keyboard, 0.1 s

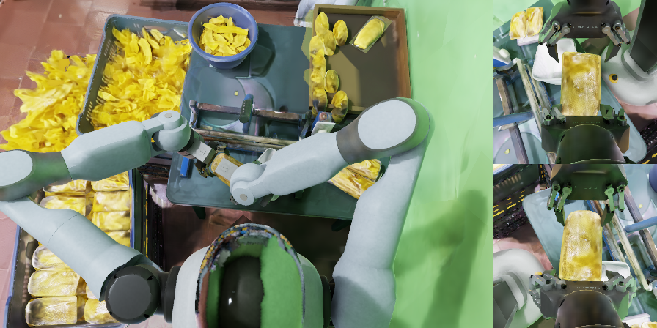R 6 1098 276, -3 97 26, 54 -20 82, 99. L -70 1100 332, 37 93 -2, -54 20 -81, 74. Camera 1297, 1 96 29, 100 -1 0

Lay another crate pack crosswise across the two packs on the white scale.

R> r1 L> x41
